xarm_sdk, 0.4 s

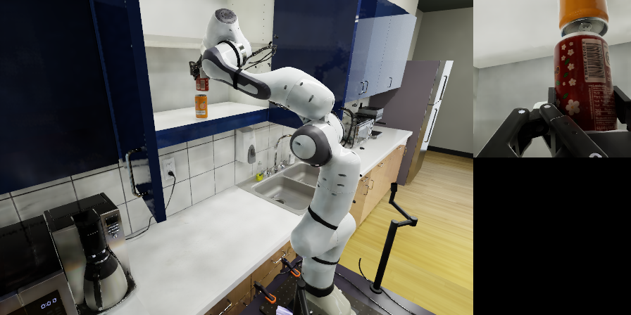R 626 -8 826, 77 -29 -57, 35 94 0, 58. Camera -258 683 888, 65 -67 -37, -72 -70 0
arm.set_servo_cartesian([626.2, -8.3, 826.4, 180.0, 55.2, 159.2])
arm.set_gripper_position(558)

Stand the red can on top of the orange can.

arm.set_servo_cartesian([633.8, -3.5, 823.4, 179.8, 55.1, 159.9])
arm.set_gripper_position(164)
